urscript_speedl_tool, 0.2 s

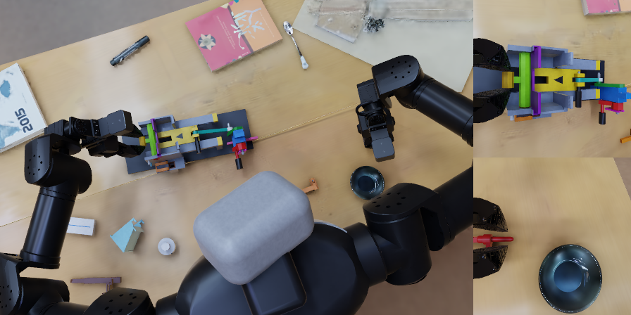R 391 1381 261, 31 92 -25, -95 27 -18, 19. L -249 1300 253, 50 86 9, 19 -1 -98, 24. Camera 1403, 0 99 16, 100 0 0

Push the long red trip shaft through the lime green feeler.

speedl(in_tool([0.002, 0.000, 0.019, 0.00, 0.00, 0.00]), a=5) # right
rq_move(205) # right
speedl(in_tool([0.000, 0.000, 0.000, 0.00, 0.00, 0.00]), a=5) # left
rq_move(255) # left
